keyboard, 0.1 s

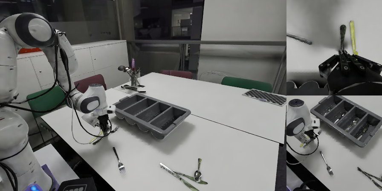R -283 620 775, -1 100 1, -75 -1 67, 6. Camera 639, -3 42 91, 100 6 0

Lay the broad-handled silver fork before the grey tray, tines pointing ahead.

> s1 z28
